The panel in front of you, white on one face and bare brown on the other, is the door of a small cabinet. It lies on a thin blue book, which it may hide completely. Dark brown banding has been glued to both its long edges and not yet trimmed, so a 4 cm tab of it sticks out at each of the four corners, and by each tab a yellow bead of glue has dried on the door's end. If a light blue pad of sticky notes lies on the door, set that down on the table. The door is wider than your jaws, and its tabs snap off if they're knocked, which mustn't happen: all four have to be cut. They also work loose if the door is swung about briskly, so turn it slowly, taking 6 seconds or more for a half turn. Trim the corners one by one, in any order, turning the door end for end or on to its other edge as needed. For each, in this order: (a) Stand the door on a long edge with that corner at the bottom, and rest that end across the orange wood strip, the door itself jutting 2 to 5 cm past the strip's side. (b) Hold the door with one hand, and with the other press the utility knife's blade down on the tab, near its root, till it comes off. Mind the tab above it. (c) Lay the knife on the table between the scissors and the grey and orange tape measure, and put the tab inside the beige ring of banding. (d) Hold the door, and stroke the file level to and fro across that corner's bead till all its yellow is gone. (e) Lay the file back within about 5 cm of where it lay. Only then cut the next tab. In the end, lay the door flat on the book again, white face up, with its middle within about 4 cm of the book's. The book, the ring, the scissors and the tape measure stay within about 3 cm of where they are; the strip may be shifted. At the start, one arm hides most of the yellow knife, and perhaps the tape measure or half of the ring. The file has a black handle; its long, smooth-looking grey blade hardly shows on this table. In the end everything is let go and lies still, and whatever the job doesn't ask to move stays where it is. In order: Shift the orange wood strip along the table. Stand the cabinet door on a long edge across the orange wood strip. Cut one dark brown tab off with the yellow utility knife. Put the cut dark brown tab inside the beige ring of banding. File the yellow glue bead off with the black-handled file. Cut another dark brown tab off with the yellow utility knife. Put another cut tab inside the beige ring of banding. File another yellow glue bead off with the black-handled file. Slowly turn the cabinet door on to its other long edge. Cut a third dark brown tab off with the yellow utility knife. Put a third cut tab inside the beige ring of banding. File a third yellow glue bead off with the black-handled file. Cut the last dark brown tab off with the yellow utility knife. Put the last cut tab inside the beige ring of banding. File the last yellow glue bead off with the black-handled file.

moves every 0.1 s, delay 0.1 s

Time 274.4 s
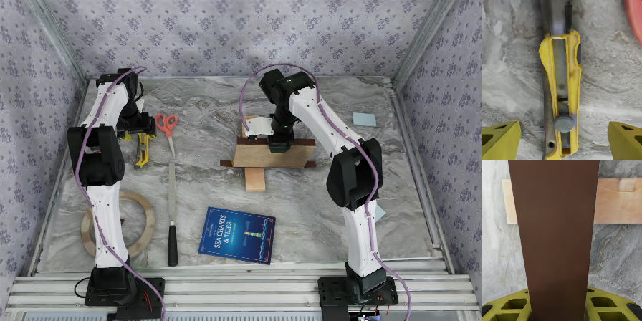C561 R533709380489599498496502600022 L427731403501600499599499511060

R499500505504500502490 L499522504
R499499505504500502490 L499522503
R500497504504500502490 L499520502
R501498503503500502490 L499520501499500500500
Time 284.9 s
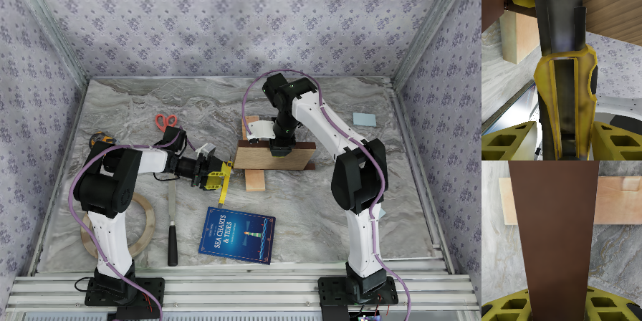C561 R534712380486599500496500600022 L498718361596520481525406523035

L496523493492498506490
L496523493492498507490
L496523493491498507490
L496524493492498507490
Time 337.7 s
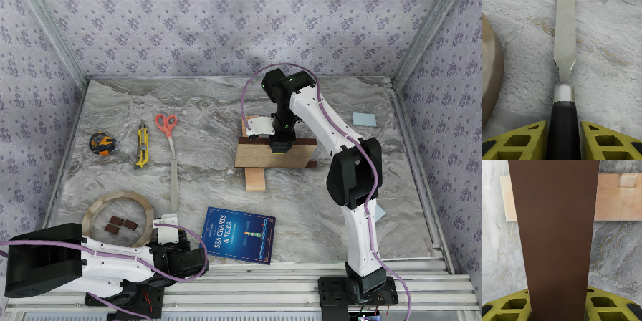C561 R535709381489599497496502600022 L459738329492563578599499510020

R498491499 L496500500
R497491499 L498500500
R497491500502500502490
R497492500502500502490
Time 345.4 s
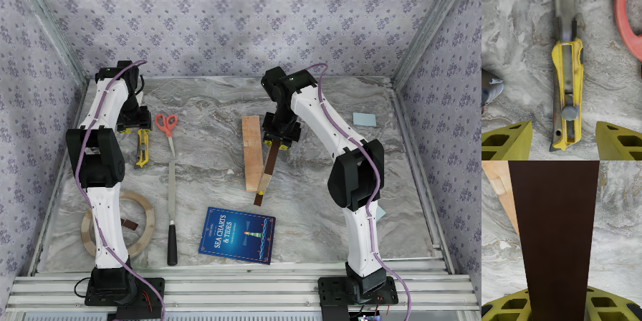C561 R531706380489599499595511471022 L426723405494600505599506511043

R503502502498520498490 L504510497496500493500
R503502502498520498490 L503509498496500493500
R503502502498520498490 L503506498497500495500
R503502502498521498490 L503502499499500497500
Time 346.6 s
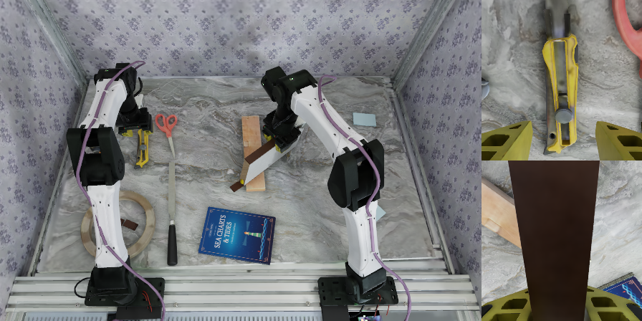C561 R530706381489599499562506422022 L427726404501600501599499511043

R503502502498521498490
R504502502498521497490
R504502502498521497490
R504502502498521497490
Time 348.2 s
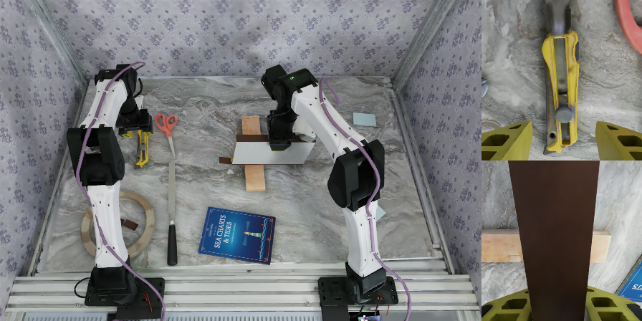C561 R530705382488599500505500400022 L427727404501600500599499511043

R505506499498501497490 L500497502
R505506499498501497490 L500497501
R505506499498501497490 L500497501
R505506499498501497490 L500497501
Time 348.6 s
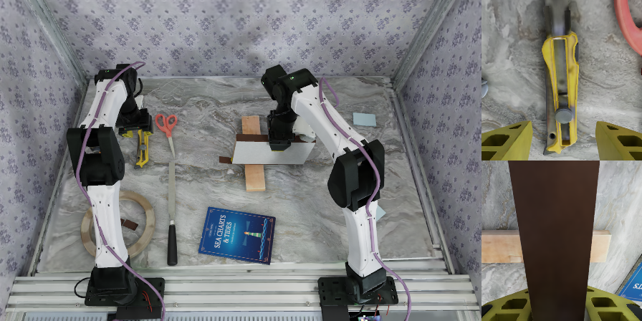C561 R530705382488599500505500400022 L427726404501600500599499511043

R504505499499500497490
R503504499
R503503500
R502502500
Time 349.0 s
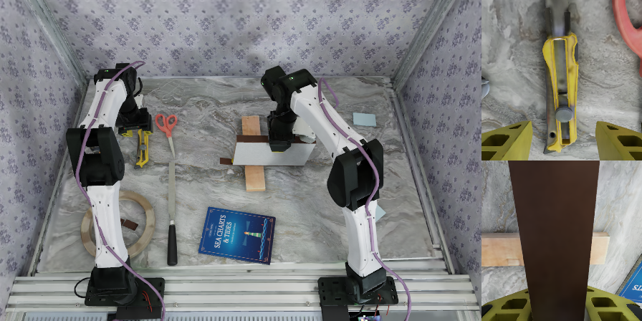C561 R530706382489599499504499400022 L427726404501600501599499511043

R502502499
R501502499
R501502499
R501502499
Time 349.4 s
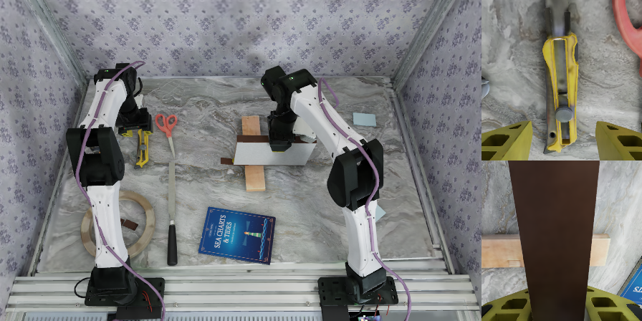C561 R531706382490600499504499400022 L427726404501600501599499511043

R501501499
hold
hold
R500502499
R500501499
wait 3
R499500501 L500504499499500500513
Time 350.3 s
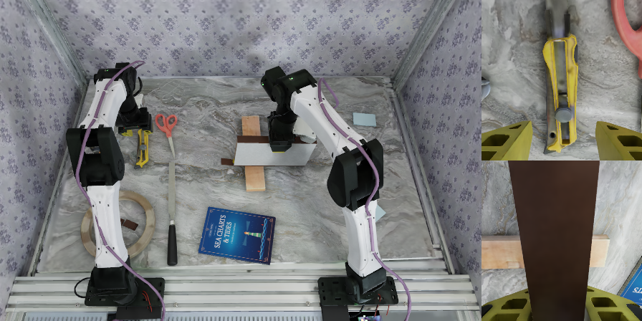C561 R531706382490600499504499400022 L427725404501600501599499511043

R498500502501500501490 L500507499499500500513
R497501504 L500514499499500500507
R497501505502500503490 L499520499
R497504505503500503490 L499528498
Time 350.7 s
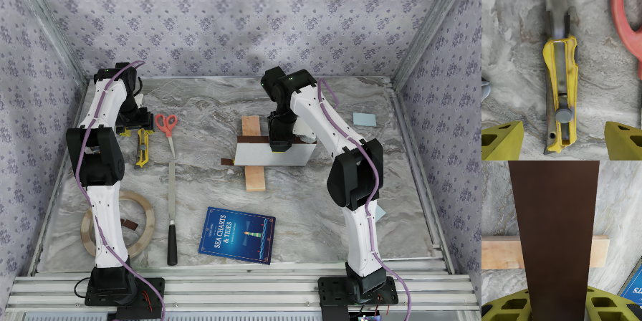C561 R531707382491600498504499400022 L427726405500600502599499511055

R497505506503500503490 L499532498498500500500
R496502506504500504490 L500526499
R496497508505500504490 L500524501
R496497507505500504490 L500526499
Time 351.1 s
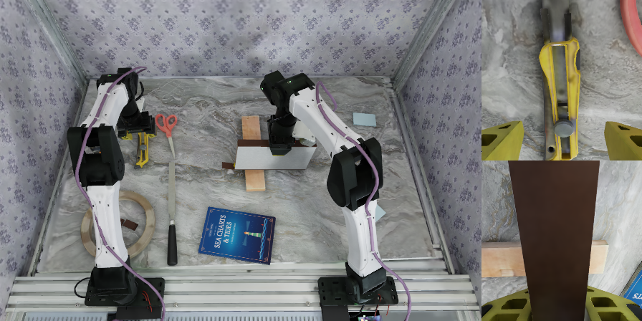C561 R531711381491600496504497400022 L427731405500600502599499511055

R497496507505499504490 L500528497497500500500
R497495506505499504490 L500526496496500500500
R497498505505499504490 L500525496496500499500
R498500503504500504490 L499527495496500499500
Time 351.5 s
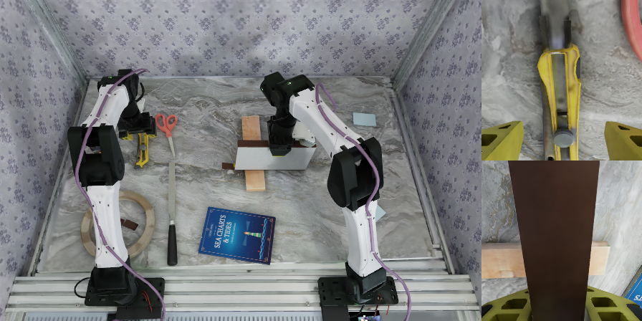C561 R531711381491600497504497400022 L427732405500600503599499511055

R498501503503500504490 L500528494495500500500
R498503503502500503490 L499528493495500500500
R498504502502500503490 L499526493495500500500
R499505502501500503490 L500526492494500500500
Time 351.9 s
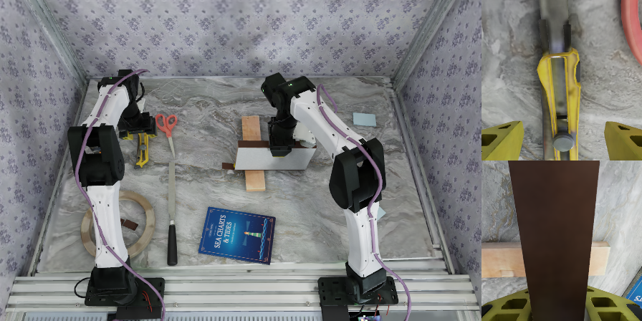C561 R531711381491600498504499400022 L427733406500600504599499511055

R499505502 L500525492494500500500
R498505502 L500525492494500500500
R499506502 L500523493495500499500
R499506502 L500517494496500499500
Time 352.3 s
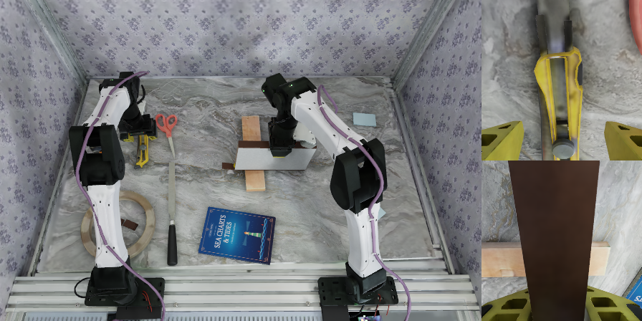C561 R532711381490600499504499400022 L427736405500600501599499511055

R498506502 L500507498
R498505502
R498506502 L499498501
R498505502 L499498501
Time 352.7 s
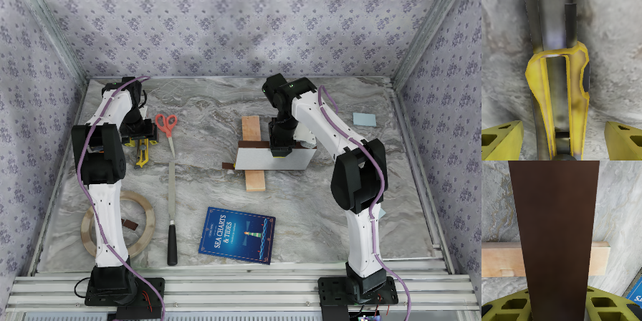C561 R532711381490599499504499400022 L427740404501600499599500511055

R498505502 L499498501
R498505502
R498505501
R498505501
R498505501
R498505501
R498505501
R498505501
R498505501 L499499501501500500460
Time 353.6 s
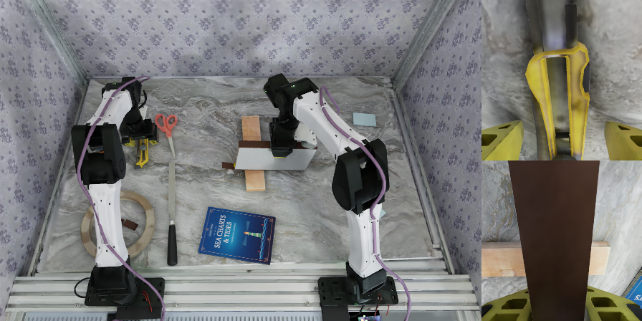C561 R532711381489599499504499400022 L427739404501600499599500511055

R498505501 L500499501500500500460
R498505501 L500499500500500500464
R498505501 L500499500500500500465
R498505501 L500499500500500500465
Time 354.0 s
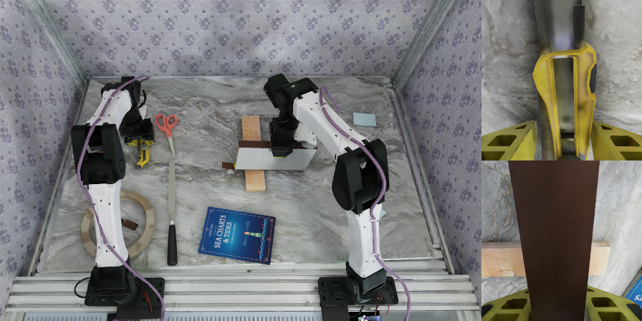C561 R532711381489599499504499400022 L427739404501600499599500511035

R498505501 L501499500500500500465
R498505501 L500494500
R498505501 L500489500
R498505501 L501476499501500500490
R498505501 L502466497
R498505501 L509460494501498496490
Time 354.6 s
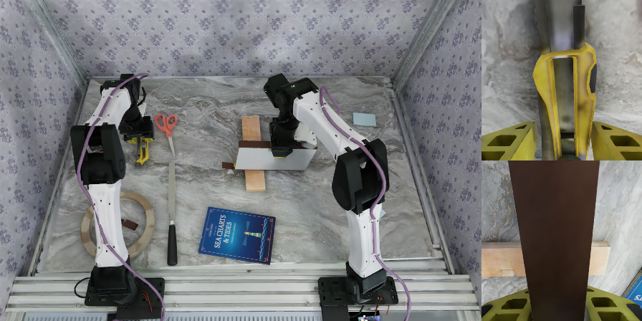C561 R532711381489599499504499400022 L427736405501600500599499511035

R498505501 L515454493503497492490
R498505501 L528457490504495485490
R498505501 L537454490506493480490
R498505501 L544454489508491476490
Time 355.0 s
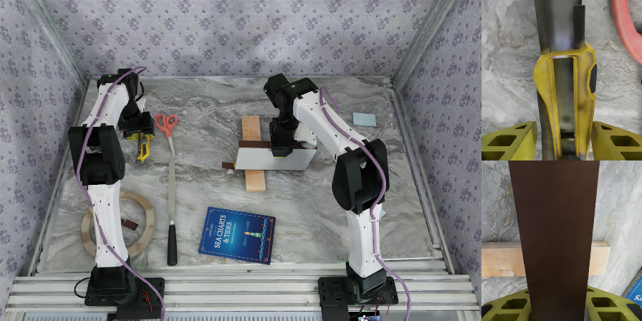C561 R532711381489599499504499400022 L431729404509600502599491513035

R498505501 L549458486507490473490
R498505501 L551461487507491471490
R498505501 L552462490508491470490
R498505501 L553462490508492470490
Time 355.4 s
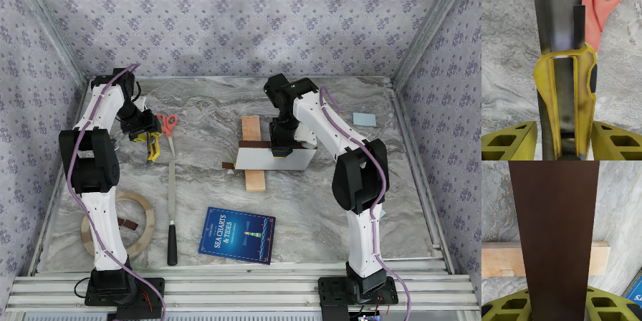C561 R532711381489599499504499400022 L441722398532595505592468521035

R498505501 L554460488508493469490
R498505501 L554460485508494468490
R499505501 L554460483508495467490
R499505501 L552461479507497467490
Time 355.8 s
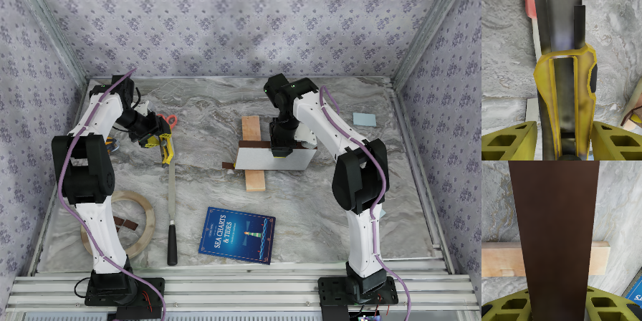C561 R532711381489599499504499400022 L452717391554584509580446527035

R498505501 L550461477507498467490
R498505501 L548461474506499466490
R498505501 L546461471505500466490
R498505501 L543462468505502466490
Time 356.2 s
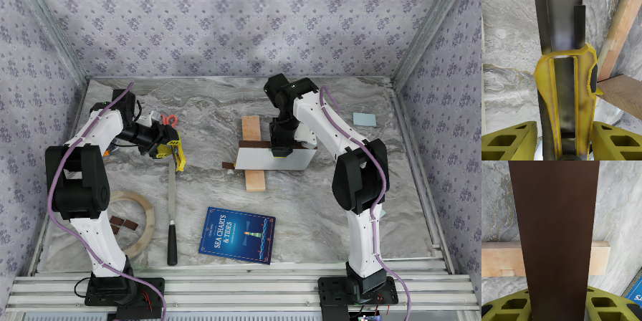C561 R532711381488599499504499400022 L461713383571570511564430530035

R498505501 L540463465505503466490
R498505501 L531467475505503473490
R499505501 L528469472504504473490
R499505501 L527471469505506472490
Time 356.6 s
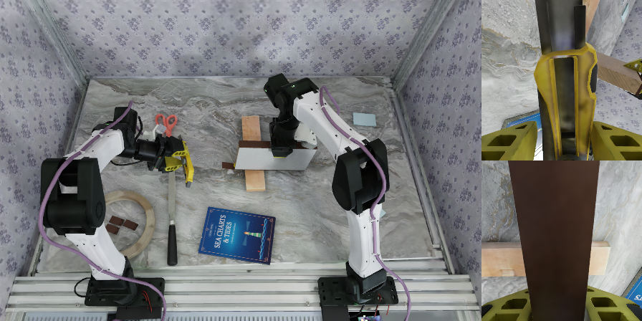C561 R532711381488599499504499400022 L469710373586549511544416532035

R499505501 L524475469504506476490
R498505501 L526479471504508477490
R498505501 L528482473505509478490
R498505501 L533487476504511481490
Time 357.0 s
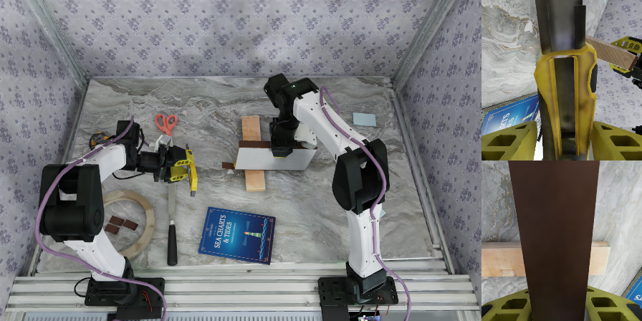C561 R532711381488599499504499400022 L474710365593536508532411533035

R498505501 L536488481504513484490
R498505501 L538484491505514487490
R498505501 L538488494503515489490
R499505501 L527490496501511491490
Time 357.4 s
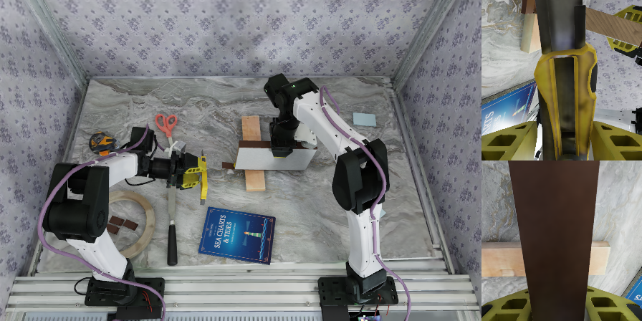C561 R532711381488599499504499400022 L484711360596528497528408529035

R499505501 L525489498502510492490
R499505501 L522489497502509492490
R498505501 L521489496501509492490
R498505501 L519492495501508492490
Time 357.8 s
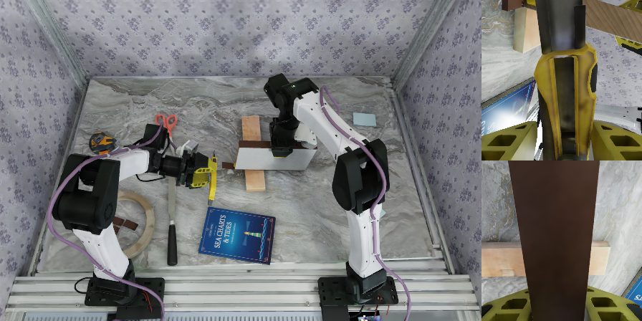C561 R532711381488599499504499400022 L489712361596528491529408526035

R498505501 L516493495501507492490
R498505501 L515494495501507493490
R498505501 L515493496501506493490
R499505501 L514493496501506492490
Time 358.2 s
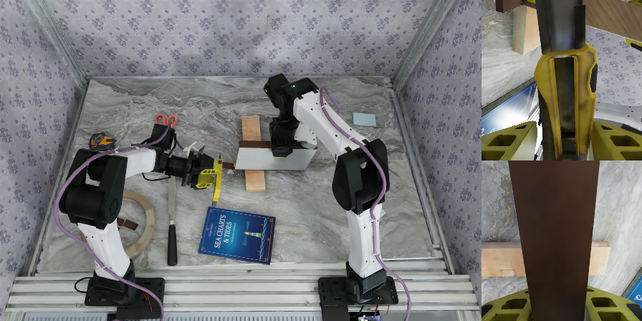C561 R532711381488599499504499400022 L492715361595527487530408526035

R499505501 L513493495501506492490
R499505501 L512493495501505493490
R498505501 L511491495501505493490
R498505501 L511489496501505493490
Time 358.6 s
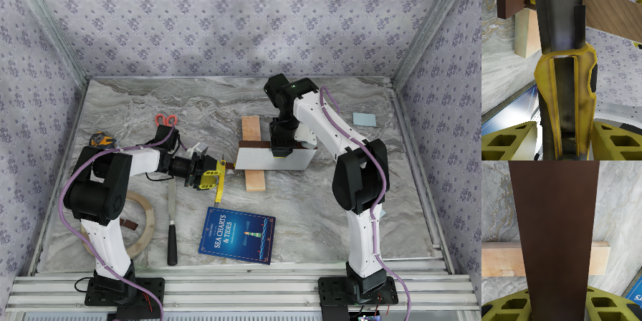C561 R532711381488599499504499400022 L494717361595527486530408525035

R498505501 L510490496501505493490
R499505501 L509489495500505493490
R499505501 L508488494501505493490
R498505501 L508488494501504493490
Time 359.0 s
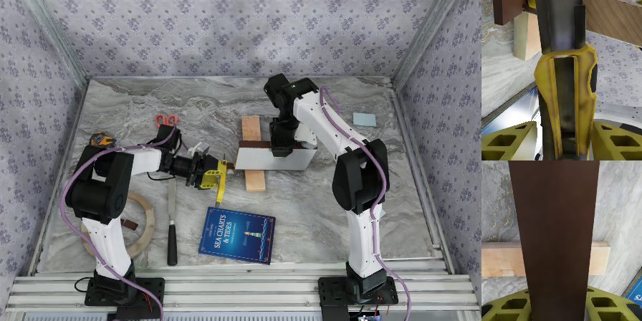C561 R532711381488599499504499400022 L494717361595527486530408525035

R498505501 L508488493500504493490
R498505501 L506489494500504494490
R499505501 L503492495500503495490
R499505501 L501495497499501497490
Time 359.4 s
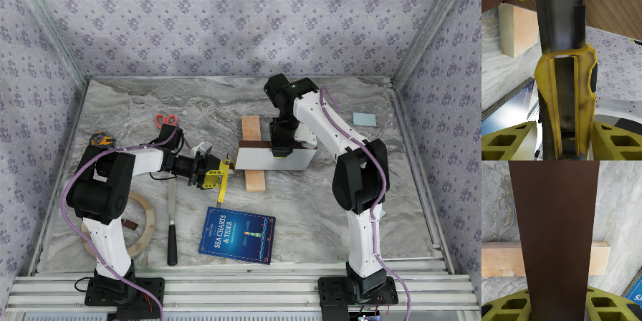C561 R532711381488599499504499400022 L496715360596523483526406523035

R499505501 L500497499
R498505501
R498505501
R498505501
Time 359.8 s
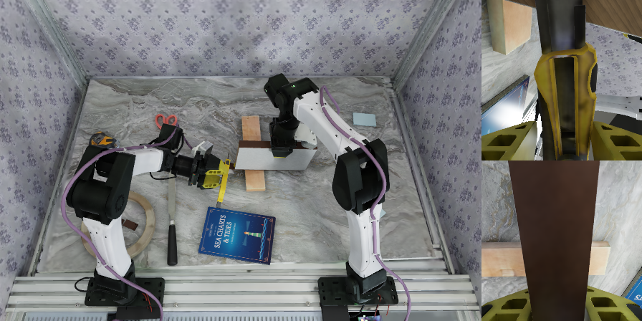C561 R532711381488599499504499400022 L496714360596521482525406523035

R499505501
R499505501 L500502499
R499505501 L501503499
R498505501 L503507498500501500490
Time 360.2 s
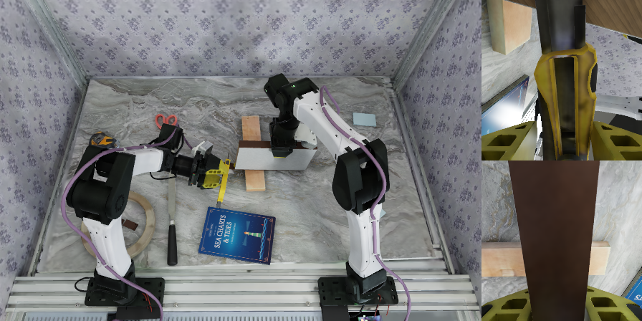C561 R532711381488599499504499400022 L496714360596521482525406523035

R498505501 L504511498
R498505501 L505515497
R499505501 L505519497499502501490
R499505501 L503520497
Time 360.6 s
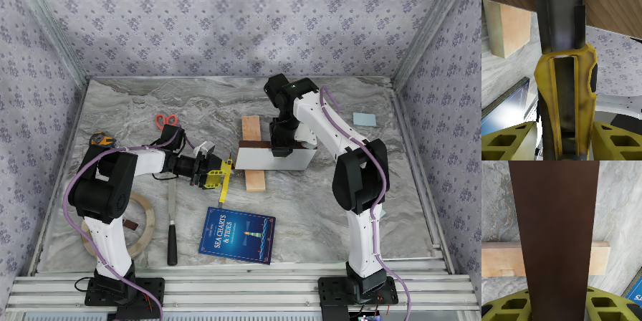C561 R532711381488599499504499400022 L498716360596520481524406522035

R498505501 L502519498
R498505501 L501515500
R498505501 L500514500501500501490
R499505501 L500514499499500502490
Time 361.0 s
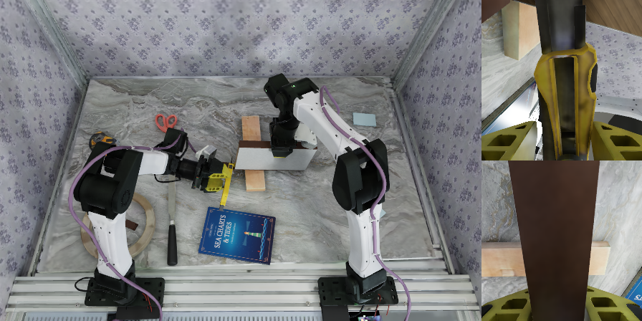C561 R532711381488599499504499400022 L498719360596521480525406524035

R499505501 L499514497498500502490
R499505501 L499515497497499503490
R498505501 L498515496497499504490
R498505501 L498515496496499505490
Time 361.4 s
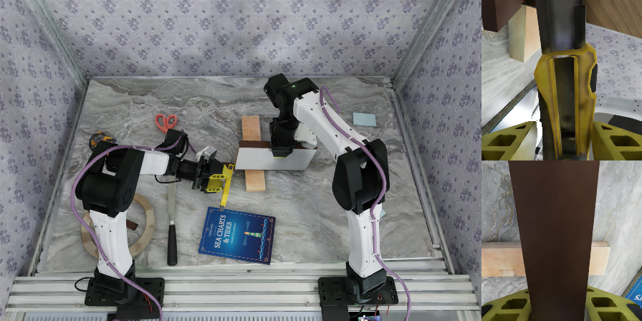C561 R532711381488599499504499400022 L498720360596521480525406525035

R498505501 L498517496495499506490
R499505501 L497518496494498506490
R499505501 L497519496494498507490
R499505501 L497518496494498507490
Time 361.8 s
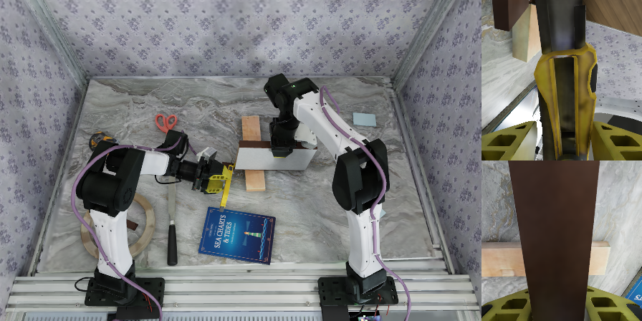C561 R532711381488599499504499400022 L498721359596521480526407526035

R498505501 L497518495494498507490
R498505501 L497518496494498507490
R498505501 L497518496494498507490
R499505501 L497518495494498507490
R499505501 L497518496494498507490
R498505501 L497516496495498506490
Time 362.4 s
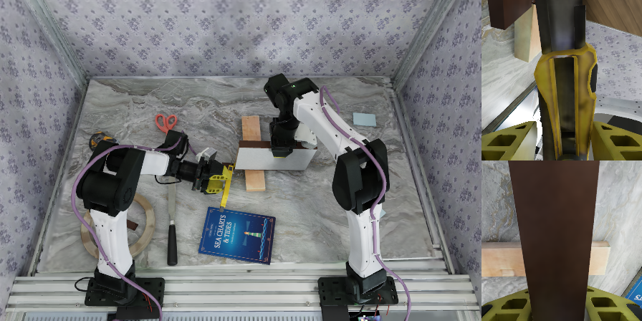C561 R532711381488599499504499400022 L498723359595522480527408527035

R498505501 L498512496496499504490
R498505501 L499503498
R499505501 L500498501
R499505501 L501497501
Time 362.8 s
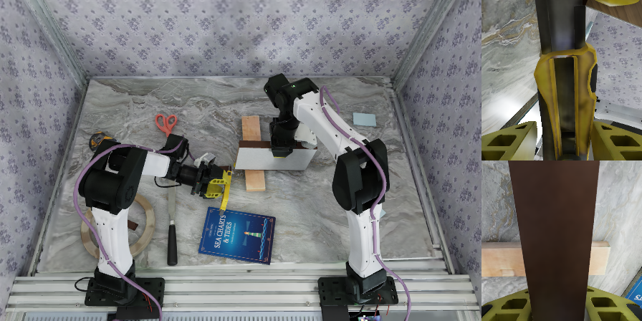C561 R532711381488599499504499400022 L497726358595526480531410532035

R499505501 L501496501
R498505501 L501497502
R498505501 L501496501
R498505501 L501496501
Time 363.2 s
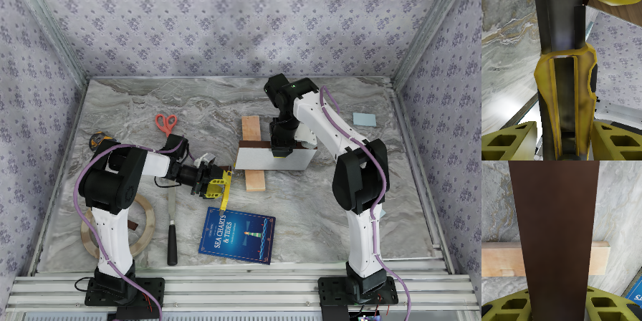C561 R532711381488599499504499400022 L497726358595526480531411532035

R499505501 L501497502
R499505501 L501497501
R499505501 L501497501
R498505501 L498494503501499499490
R498505501 L495492505
R498505501 L488485511501496500490
R499505501 L482479518502493500490
R499505501 L475474527504491502490
R499505501 L472471534506489505490
R498505501 L473474541510490511490
